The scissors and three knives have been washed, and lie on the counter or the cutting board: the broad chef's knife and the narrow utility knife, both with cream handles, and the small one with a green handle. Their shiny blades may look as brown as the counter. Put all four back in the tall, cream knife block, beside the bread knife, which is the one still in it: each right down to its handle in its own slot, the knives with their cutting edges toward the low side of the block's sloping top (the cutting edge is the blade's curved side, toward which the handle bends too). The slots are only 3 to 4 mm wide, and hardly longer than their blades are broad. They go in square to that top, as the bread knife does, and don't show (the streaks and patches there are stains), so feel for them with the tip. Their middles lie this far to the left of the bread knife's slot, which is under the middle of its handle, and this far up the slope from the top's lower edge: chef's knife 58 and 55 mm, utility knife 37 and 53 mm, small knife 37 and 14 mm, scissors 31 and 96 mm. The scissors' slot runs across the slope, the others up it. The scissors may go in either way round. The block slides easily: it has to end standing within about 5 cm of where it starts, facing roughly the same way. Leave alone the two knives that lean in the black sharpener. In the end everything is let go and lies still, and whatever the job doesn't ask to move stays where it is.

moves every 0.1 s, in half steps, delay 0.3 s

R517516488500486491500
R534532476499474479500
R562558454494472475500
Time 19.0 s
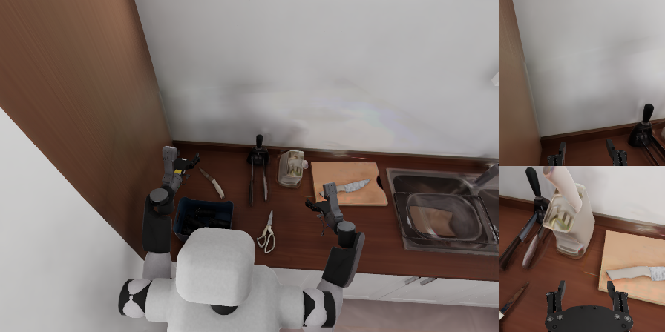C556 R571780394483556581598499521070e560773270 L438746427520524595598498479071e419774297

R570570442494470480500
R584568436495478491489
R591560435496486500489
R592548433496488509483
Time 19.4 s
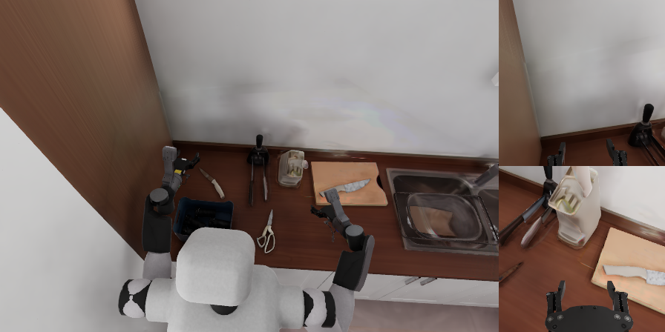C556 R580788387475559577590485541070e568770265 L438746427520524595598498479071e419774297

R591540430495486515489e566452478
R592534427495490515487e568446477
R594538419492494512492
R575534425496496509495
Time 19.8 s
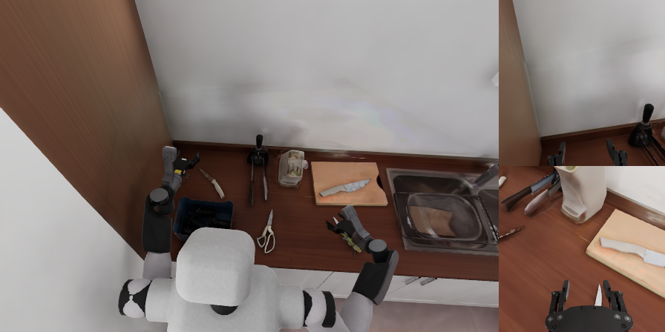C556 R595797375462557573585491551052e577764260 L438746427520524595598498479071e419774297

R564526435499500506500e535462483
R543518452e533460478
R534522456
R516514476
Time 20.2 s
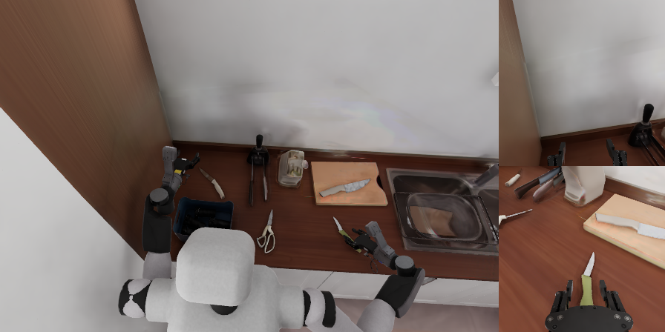C556 R610802361455554571584498555045e585756257 L438746427520524595598498479071e419774297

R507504490e510490498
Re509490500
hold
hold
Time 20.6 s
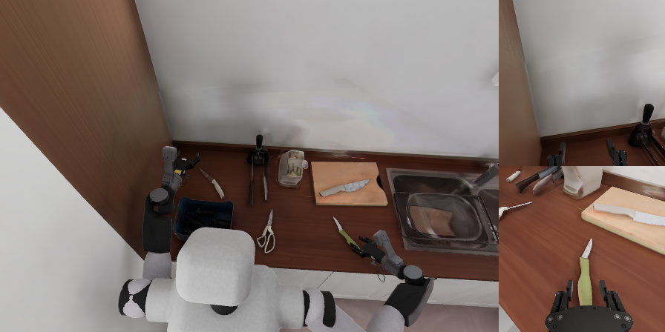C556 R614804356455555570584499554045e589752255 L438746427520524595598498479071e419774297

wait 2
R499522502
R496546503
R496548503e513492515
R498540504e519484511
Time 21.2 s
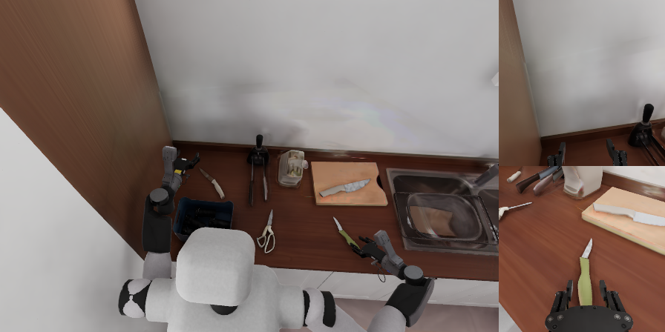C556 R615806356455556570584498555045e590751255 L438746427520524595598498479071e419774297

R502528496
R499520497
R499510502497498501460
R499508497497498501460e509490504
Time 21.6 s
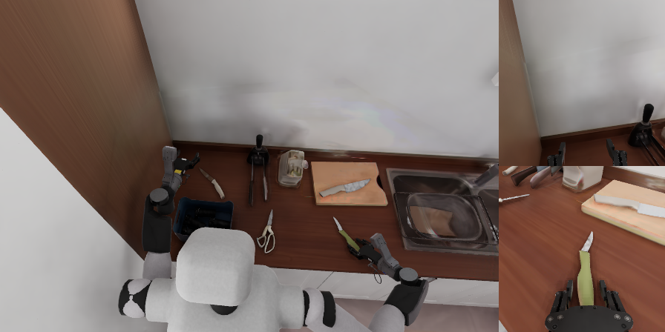C556 R614814356455555570584499554045e591751257 L438746427520524595598498479071e419774297

R496508494497498501468e507490499
R499508493497500501477
R498508495497500501477
R498508495498500499477
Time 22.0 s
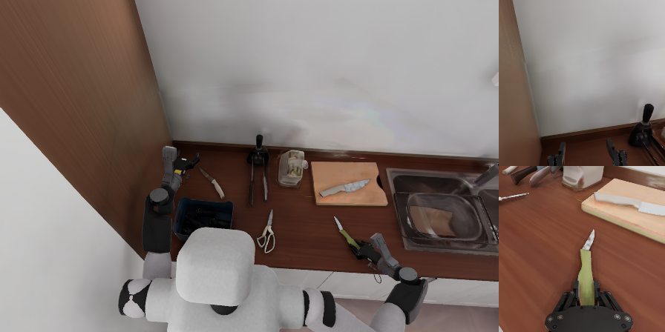C556 R614814357455555570583499555024e592750258 L438746427520524595598498479071e419774297

R500494496
R498482495
R499466497
R499454502e521462479
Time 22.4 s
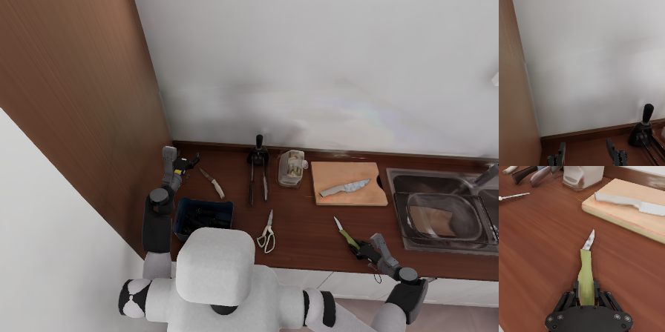C556 R614814356455556570583499555024e593749257 L438746427520524595598498479071e419774297

R501468503e520468485
R498494495
R496500498
R496498503
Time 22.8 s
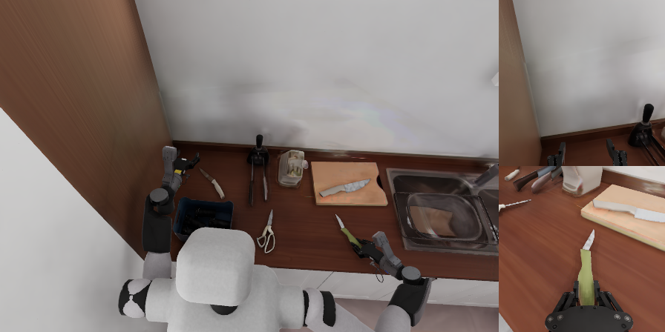C556 R615807356455556570584499555024e594746254 L438746427520524595598498479071e419774297

R498496504
R498496504
R499496502
hold
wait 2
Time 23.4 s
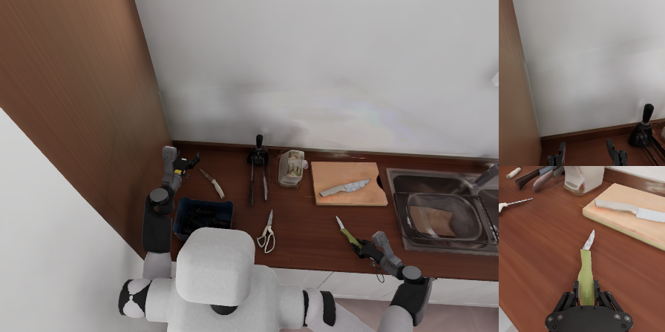C556 R614808356455556569583499555024e595744253 L438746427520524595598498479071e419774297

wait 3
R491488514503490484490
R485476526505480467490
R475454539509466449490
R469444543511458439490
R464436543514454434490e528448498
R464436538516454434490
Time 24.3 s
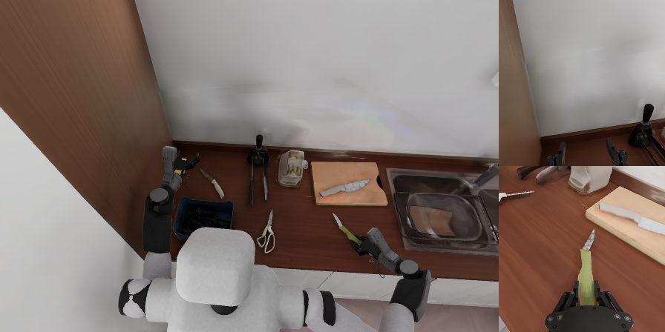C556 R612804360459563566574480565024e597740253 L438746427520524595598498479071e419774297

R458438533515452436490
R456440532514452438490
R451440534515450441490
R449442533515448441490
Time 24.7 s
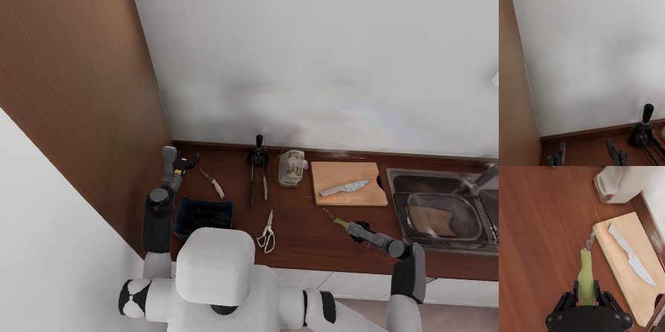C556 R606791369472573562532446578024e602732253 L438746427520524595598498479071e419774297

R444448533517446442490
R439452535516444443490
R435454538517442446490
R434454542518442449490
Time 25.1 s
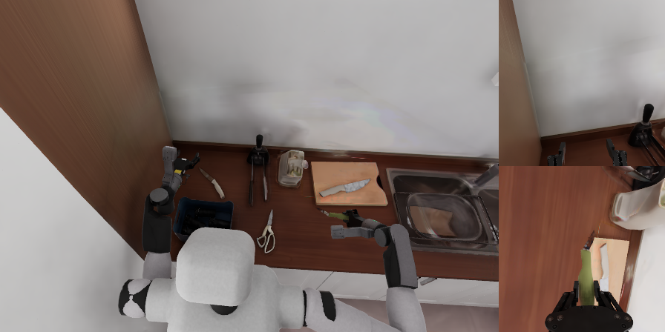C556 R597779376482577562477436573024e605725256 L438746427520524595598498479071e419774297

R431452547520442450490
R427446552523440451490
R423440550524438454490
R422438547526440455490
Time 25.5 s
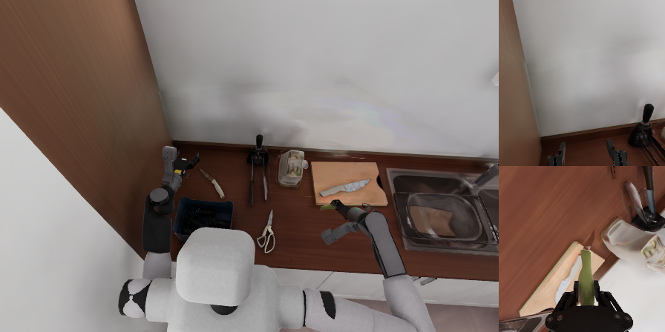C556 R585770384485574565429446545024e608717263 L438746427520524595598498479071e419774297

R420434542529442454490
R417434534529442454490
R420434524528442451490
R425436518529444449490
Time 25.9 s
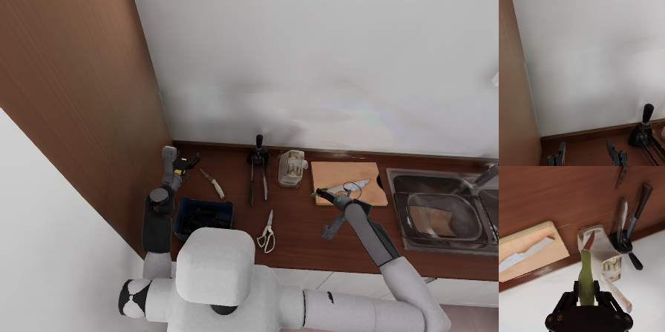C556 R569758394479567571404470500024e610708272 L438746427520524595598498479071e419774297

R429444509528448447490
R435450502527450444490
R439458498526452441490
R446466497527456440490
